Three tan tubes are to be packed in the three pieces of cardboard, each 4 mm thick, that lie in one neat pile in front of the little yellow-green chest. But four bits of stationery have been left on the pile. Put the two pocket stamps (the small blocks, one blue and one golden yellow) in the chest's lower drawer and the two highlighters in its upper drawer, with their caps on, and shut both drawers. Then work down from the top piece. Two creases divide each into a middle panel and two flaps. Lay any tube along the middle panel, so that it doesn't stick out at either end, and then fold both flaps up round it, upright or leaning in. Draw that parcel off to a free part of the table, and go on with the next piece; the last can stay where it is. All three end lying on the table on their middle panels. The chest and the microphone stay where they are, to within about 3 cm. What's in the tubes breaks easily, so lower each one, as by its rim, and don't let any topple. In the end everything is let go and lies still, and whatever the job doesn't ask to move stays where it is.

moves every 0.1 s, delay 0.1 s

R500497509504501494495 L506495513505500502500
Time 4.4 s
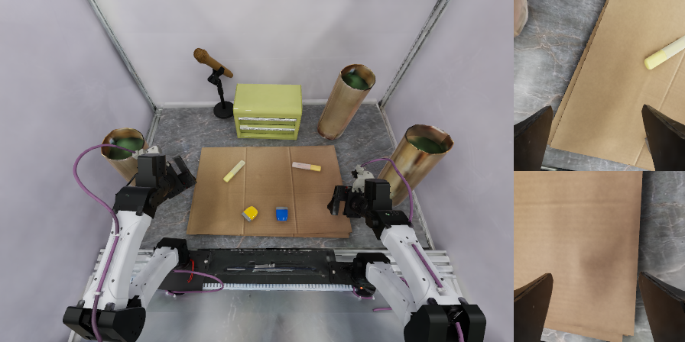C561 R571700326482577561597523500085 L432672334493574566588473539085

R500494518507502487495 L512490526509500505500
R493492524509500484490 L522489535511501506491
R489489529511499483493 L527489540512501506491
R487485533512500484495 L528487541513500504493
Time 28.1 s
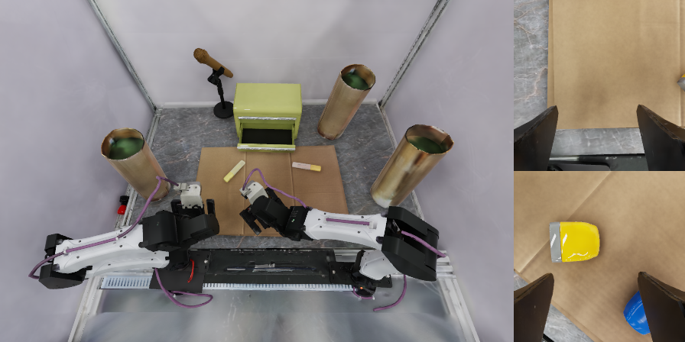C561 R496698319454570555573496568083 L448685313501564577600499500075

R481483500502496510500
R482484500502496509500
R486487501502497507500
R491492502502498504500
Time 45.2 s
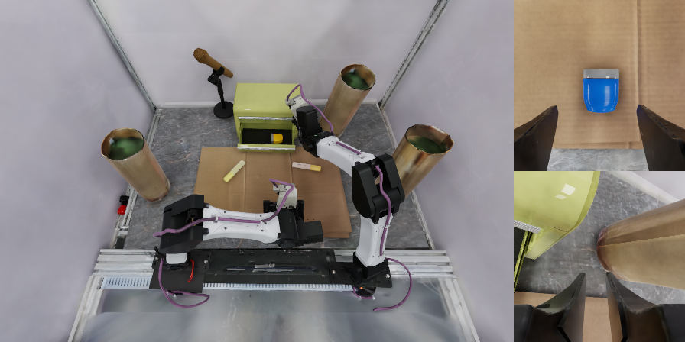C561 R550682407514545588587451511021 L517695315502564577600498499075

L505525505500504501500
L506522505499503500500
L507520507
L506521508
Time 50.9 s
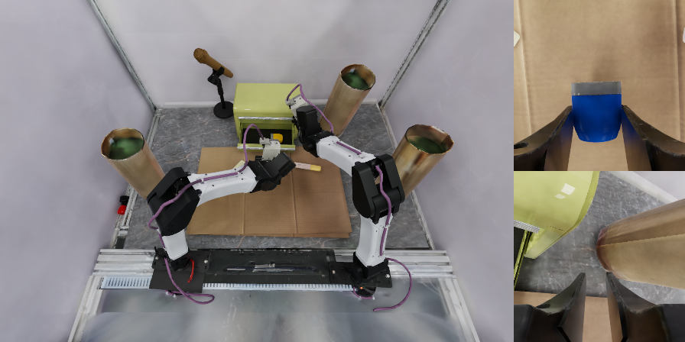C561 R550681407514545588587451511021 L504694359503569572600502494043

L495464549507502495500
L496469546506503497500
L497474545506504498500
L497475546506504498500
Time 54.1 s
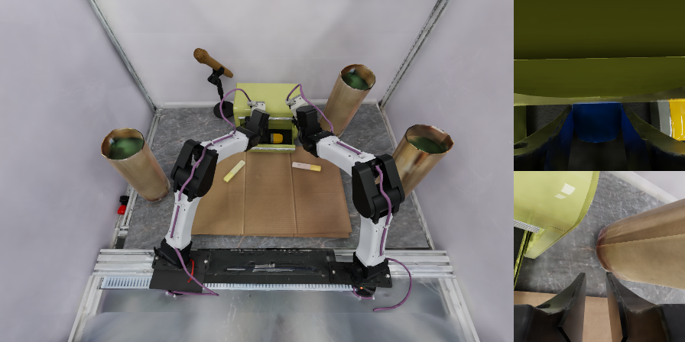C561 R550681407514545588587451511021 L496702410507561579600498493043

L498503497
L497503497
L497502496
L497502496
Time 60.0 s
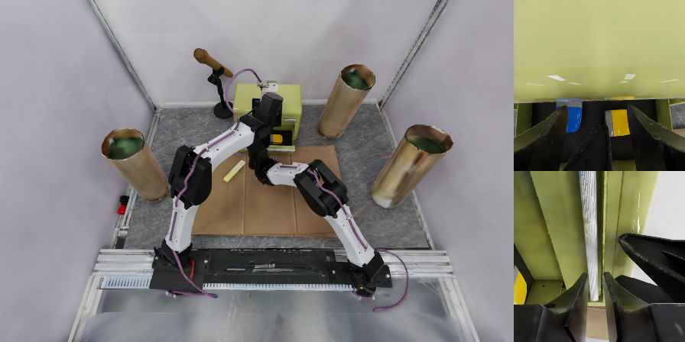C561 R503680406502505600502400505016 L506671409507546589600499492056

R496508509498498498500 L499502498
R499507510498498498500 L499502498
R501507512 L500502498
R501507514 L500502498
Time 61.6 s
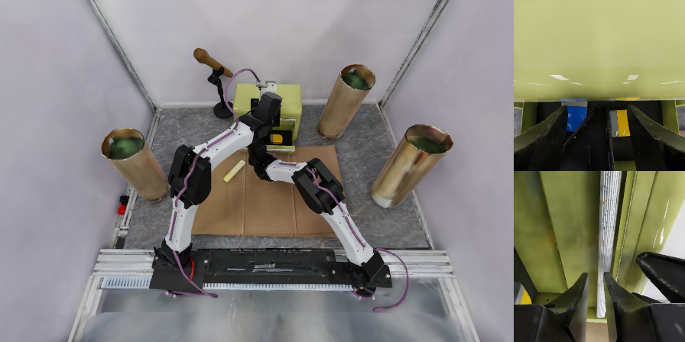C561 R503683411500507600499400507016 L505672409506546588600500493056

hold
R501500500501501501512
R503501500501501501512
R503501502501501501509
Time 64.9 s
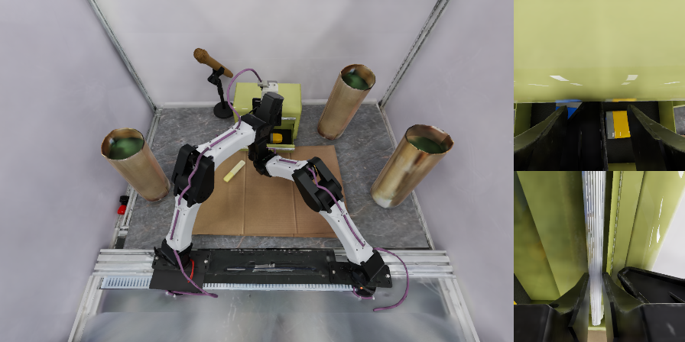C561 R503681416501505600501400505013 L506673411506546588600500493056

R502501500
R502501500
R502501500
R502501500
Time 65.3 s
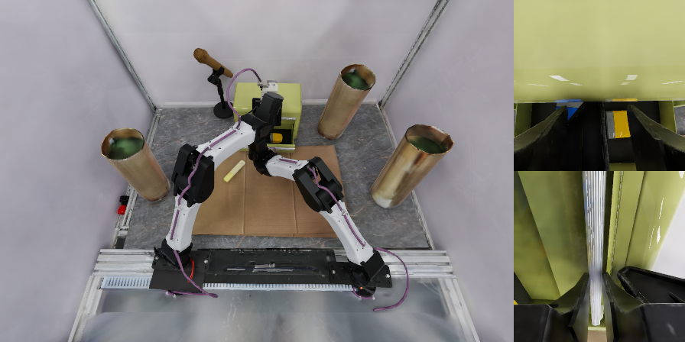C561 R503681416500506600501400506013 L506673411506546588600500493056

R502501500
hold
R501501499
R502501499
R498502496 L498499503502499499500
R496503492 L497498507504498497500
R494503486 L496497508505498497500
R492504479 L496498508505498497500
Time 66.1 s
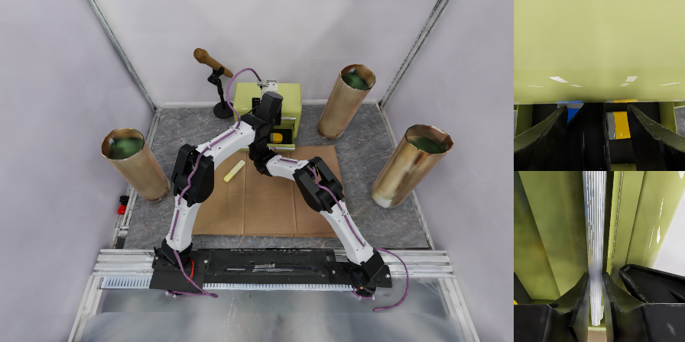C561 R503681416499507600500400507013 L506673412506545589600499493056

R493503470 L498501500502499499500
R498502465 L500501495500501500500
R494502456500503500490 L499499495
R491502450501504500490 L498498496
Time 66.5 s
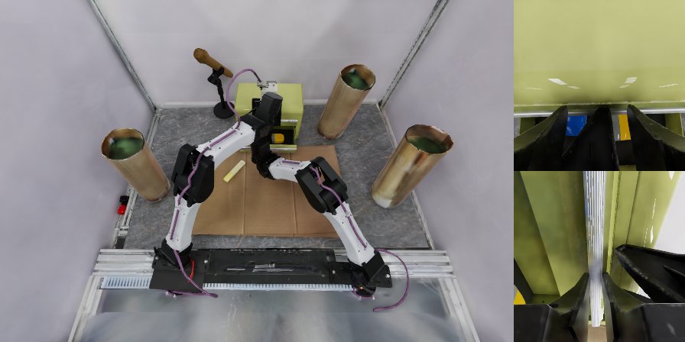C561 R504681408497507600500400507013 L506674412507546588600499493056

R491502449501504500490 L498498496
R491502451501504500490 L498497497
R491501461501504500490 L498496497
R492501466501504500490 L499494497
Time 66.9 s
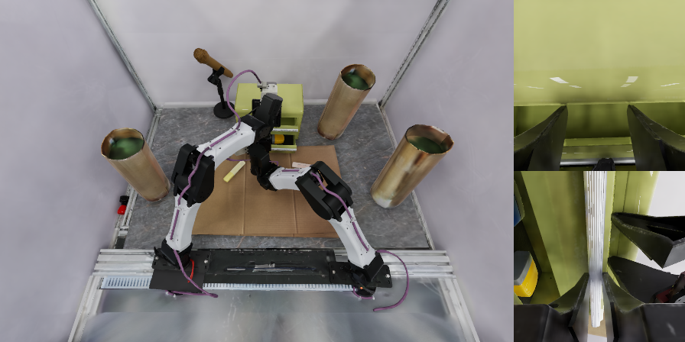C561 R504681398498507600500400507013 L506676411506547588600500493056

R492501469501503500490 L499490498
R492501470501503500490 L500486499
R492501471501503500490 L501486500
R492501475501503500490 L501489501
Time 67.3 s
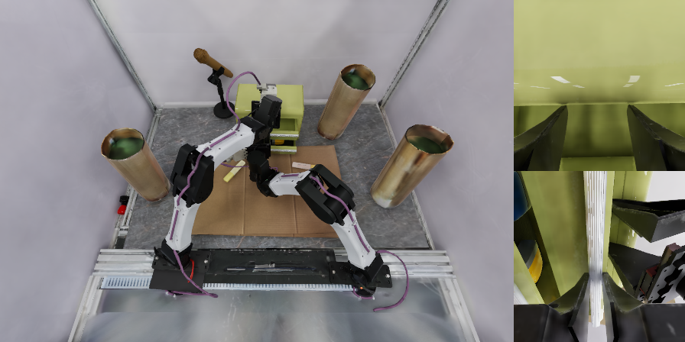C561 R503681392499507600500400507013 L505674410507546588600500492056

R492501479 L501496501
R491502481 L500499504502499499500
R491502482 L499499507503498498500
R491502483 L499499507503498498500
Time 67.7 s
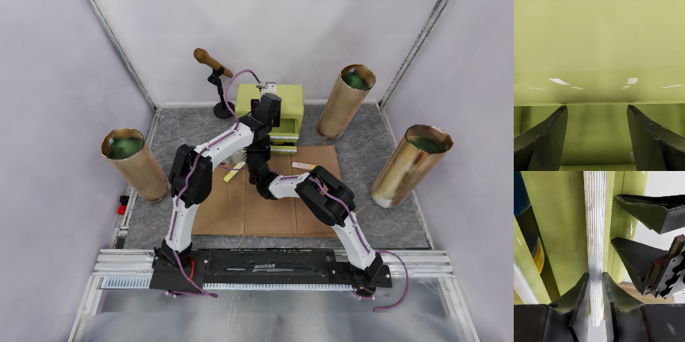C561 R503681390500507600500400507013 L505674410507546588600499492056

R491502484 L500499507503498498500
R492502487 L500499504501499499500
R493501489 L501500501500499500500
R493501489 L501500500
R493501489
R493501489
R493501489
R494501490
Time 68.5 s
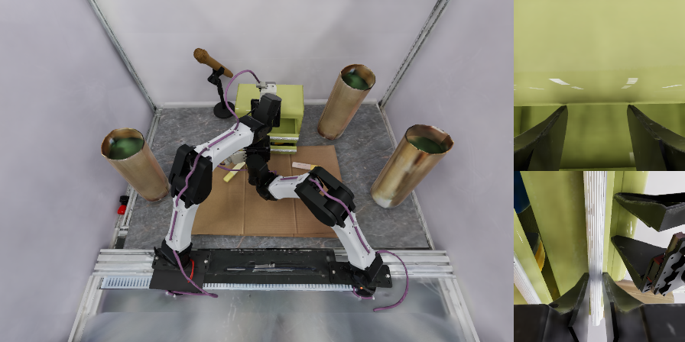C561 R503681389501507600500400507013 L505674410507546589600499492056

R494501492
R494501495
R494501497
R495501499
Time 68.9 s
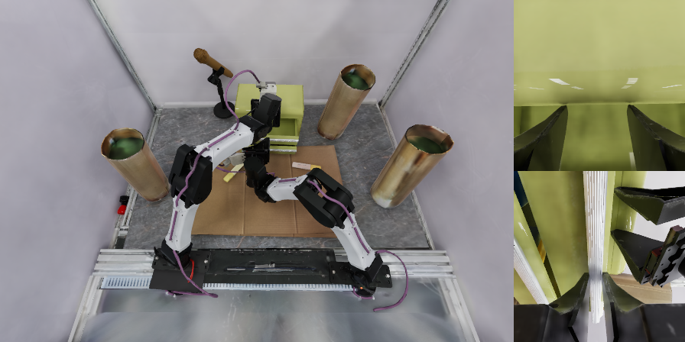C561 R503681387504507600500400507013 L505674410507546589600499492056

R495501500
R495500501
R495500501
R496501501
R496500501
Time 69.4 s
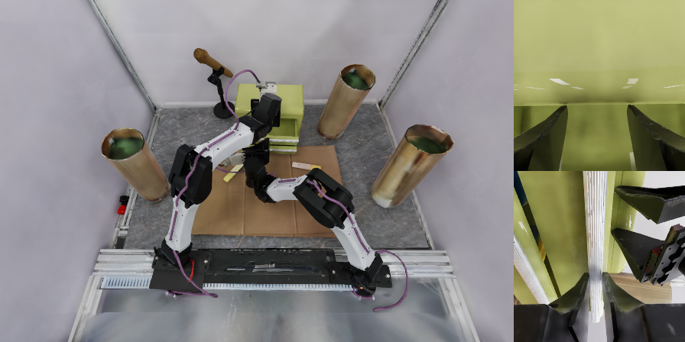C561 R503681387504507600500400507013 L505673410507546589600500493056

R496500501
R496500501 L501501501
R497500501 L501502501
R497500501 L501502501
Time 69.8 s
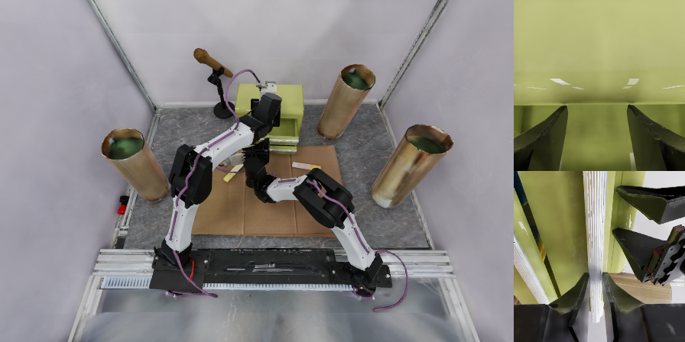C561 R503681387504506600500400506013 L505673410506546589600500493056

R497500501 L501502501
R497500501 L501502501
R497500501 L501502501
R497500501 L502502501
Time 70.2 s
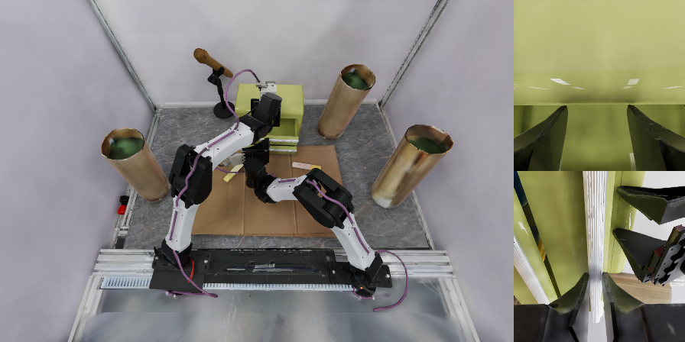C561 R503681387503506600500400506013 L505673410506546589600500493056

R497500501 L502502501
R497500501 L502502501
R498500500 L501503501
L501503500
L501503500
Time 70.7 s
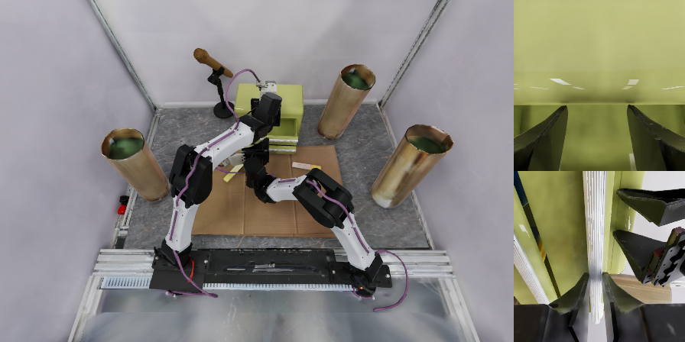C561 R502681387503506600500400506013 L505673410506546589600499493056

L501503500
R499500500500500500520 L500503500
R499500500500500500520 L500502500
R500500500500500500518
R509499503500504502500 L500502499
R517497506501507503500 L500502499
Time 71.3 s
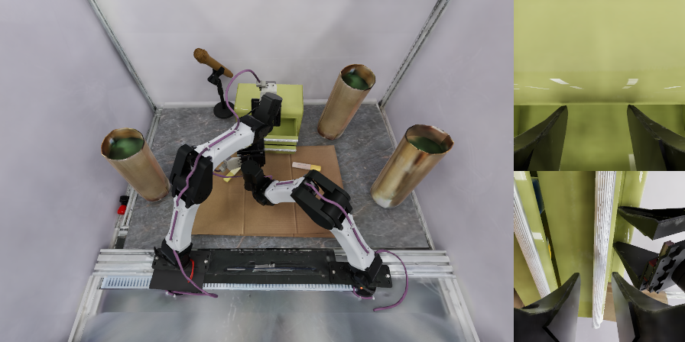C561 R497682385495507600497400507032 L505673411506545589600499493056

R516497505501507503500 L500502499
R515496505501506503500 L500502499
R514496504501506503500
R510496503501504503500 L500502499
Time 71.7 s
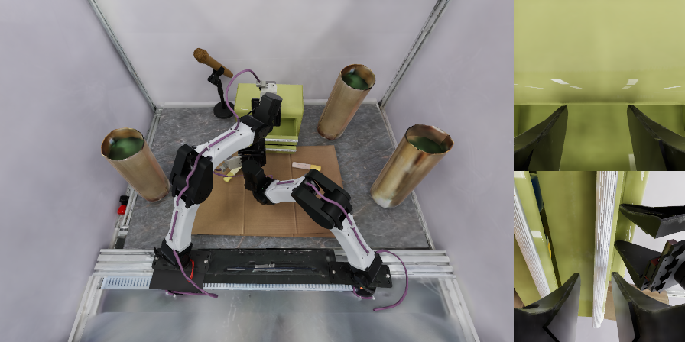C561 R500682386499507600498400507032 L505673411506545589600499493056

R507496491502503502500 L500502499
R505495481502502502500
R502502473498498498500
R499508468495495494500 L500502499
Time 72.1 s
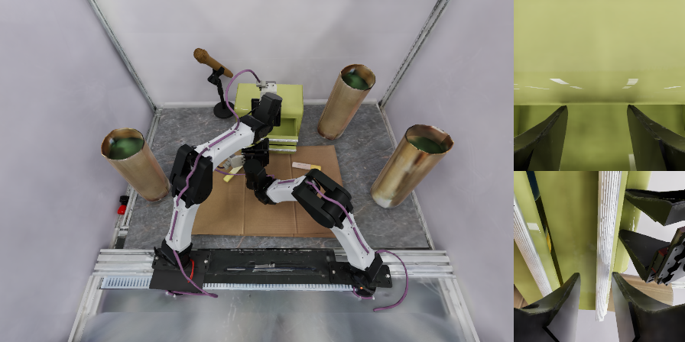C561 R503684385503507600499400507032 L506673411506545589600499493056

R503506469489492500504 L499502499
R509501475485491507500 L499502499
R517495481482491514508 L499502499
R518494485480491518505 L499502499
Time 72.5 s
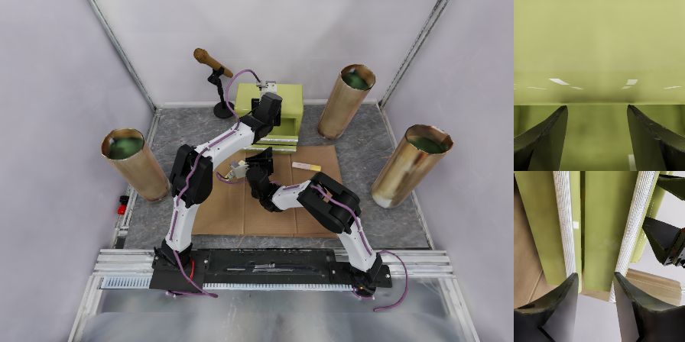C561 R507686377498519598499402519037 L506673411506545589600499493056

R521504487477490518508 L495496493498501501500
R522516485474489516500 L490491486
R521524482472488515507 L490484480498503500500
R519524479471487514500 L491475476499505498500
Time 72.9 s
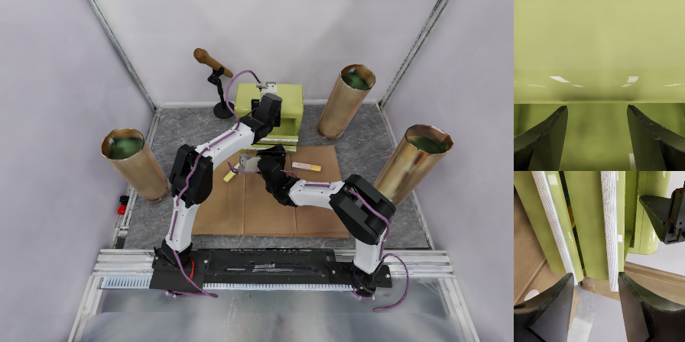C561 R516684376489536593515408537045 L504676409506547588600501493056

R514521480474488513507 L486470469499508498500
R511518480476488512505 L480474462497511499500
R508518480478488511500 L475485456495513501500
R503517481483489508500 L480489468496511502500
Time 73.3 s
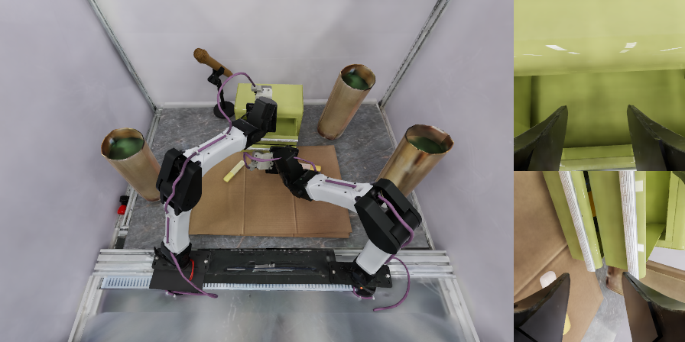C561 R522686374478551583523420556052 L500671399513550586599499486056

R505515481483490508500 L479494470496512502500
R505512481484490509500 L479498468496514503500
R509510482482490510500 L473504460494516504500
R506506485487492508500 L481496470497513502500
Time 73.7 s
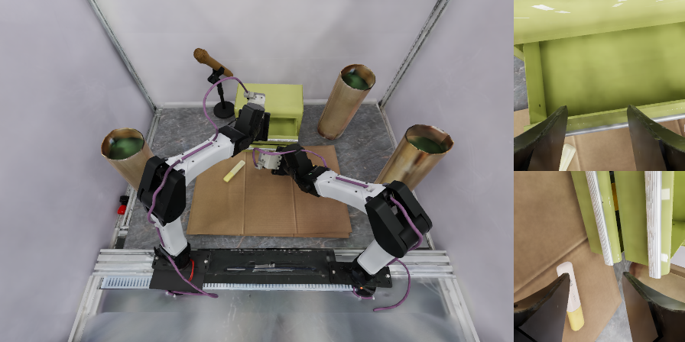C561 R527689372471561574526431567052 L493674389519556580597500476056

R505506484486491509500 L482495473498514501500
R503506484485490510500 L481501471497515501500
R506505485484489511500 L476511465495516502500
R508501487484490512500 L475515466495517502500
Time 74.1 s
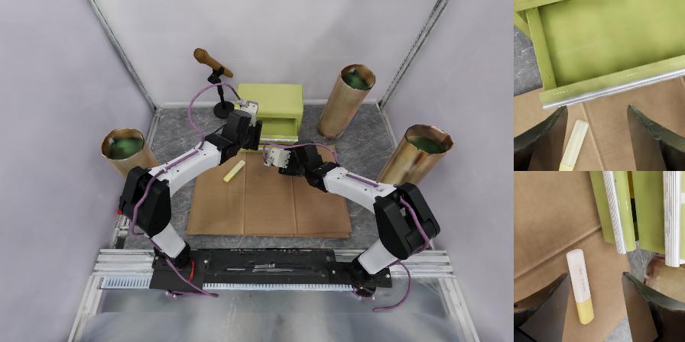C561 R532693370465568564529442577052 L486676381527560576594500466056

R504497488485489512500 L477516469495518501500
R501493489485489513500 L478521471495519501500
R496491490489489511500 L486515479497515501500
R497494490489489511500 L486516480497514501500
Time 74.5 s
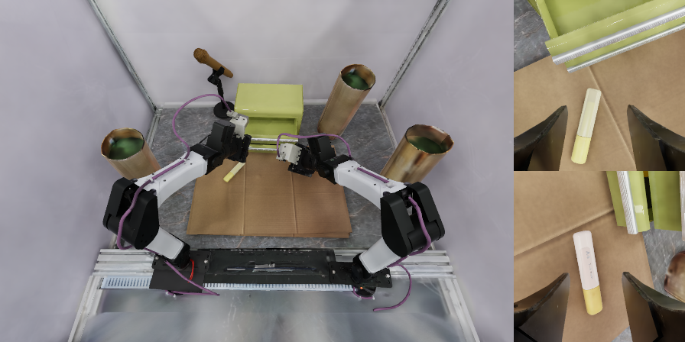C561 R538693370458573554532456584052 L477684373534566567590499456056

R498498488487489511500 L486515480498515501500
R502500489486488511500 L479521477497515502500
R500501490488489509500 L482516481498513502500
R502505488485488511500 L484514483499512502500
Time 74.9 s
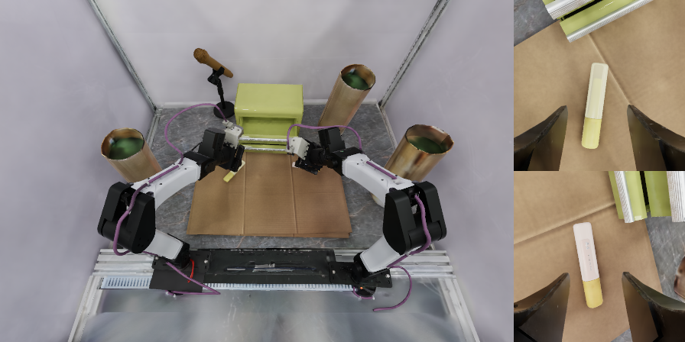C561 R542692370451574546533467588052 L471692367538570561585499448056

R501506485482487512500 L487512485499512501500
R502504487483488512500 L486511486499510501500
R504503488483489513500 L491505489500508500500
R501502485484488513500 L498499492501507500500
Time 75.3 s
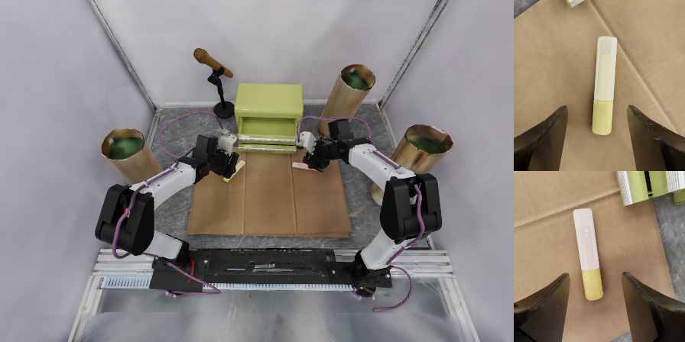C561 R547694370444576534532482593052 L466697364540572556582499443056

R501501487485488513500 L503495494502506499500
R498500487488489511500 L503494495501505499500
R495499487491490510500 L502495495501504498500
R492498488494491509500 L502495495501504498500
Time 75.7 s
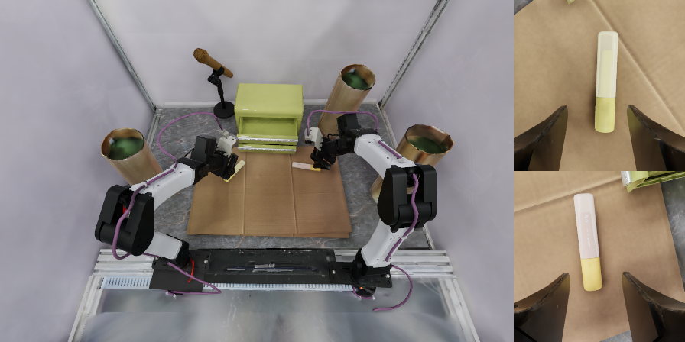C561 R551695370439576523529494595052 L467697364541572556581500441056

R492497492495492509500 L501496495500503499500
R494497496496493509500 L500498496
R495497498496493508500 L499501497
R494497496497493508500 L498503498
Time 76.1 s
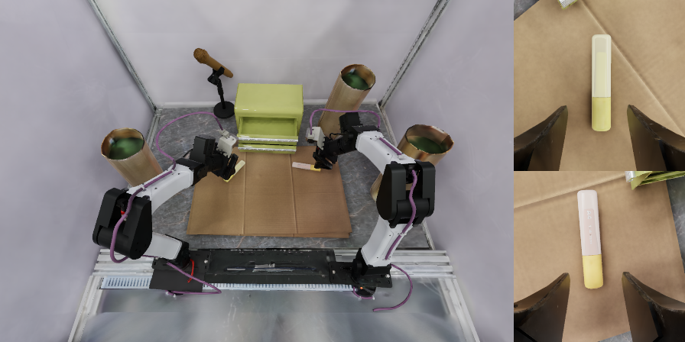C561 R552695371437575520527497596052 L467695363544570556579500439056

R492496494497493507500 L498503498
R490496491498494507500 L498503498
R489496492498494507500 L499502499
R489496492498495507500
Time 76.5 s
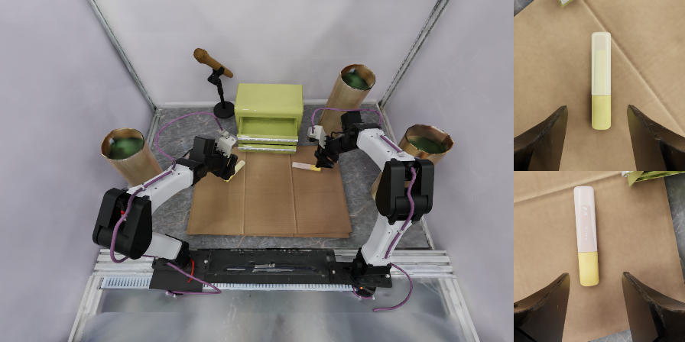C561 R553695372436575519526498597052 L467695363544571555579499439056

R489496492498495507500
R490496493498496507500
R492497496499497505500
R495497498499498504500
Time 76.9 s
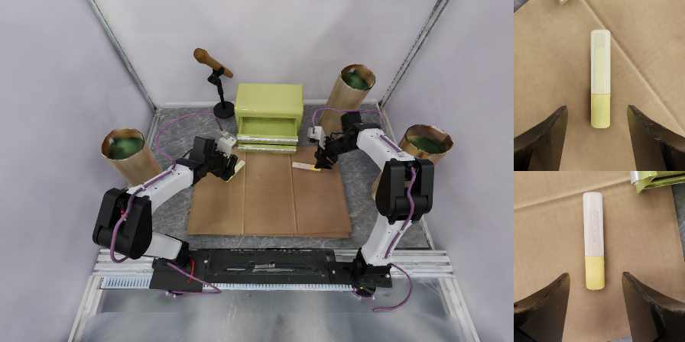C561 R551695370432572515523501597052 L467696363543571555579499439056

R497498500
hold
hold
hold
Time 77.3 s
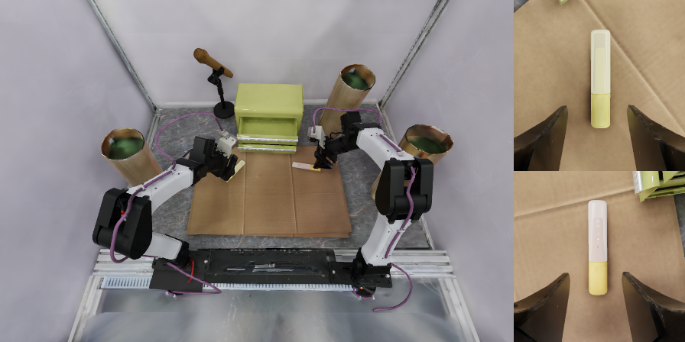C561 R550694370430570514521502598052 L467696363543571555579499439056

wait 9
R498506501 L503504503
R496512502 L505509504
R491520504 L509517507501501500500
R488526504 L511520509
R489525501 L510516508
